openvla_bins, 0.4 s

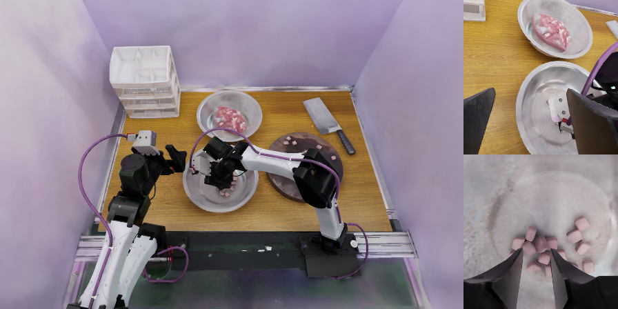R -47 111 986, -45 46 76, -2 -86 51, 32. L -196 -6 830, 24 -69 68, 94 -1 -34, 86. Camera 965, 0 -50 -87

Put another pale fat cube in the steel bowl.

156 99 113 126 154 169 94 128 128 128 128 128 128 255
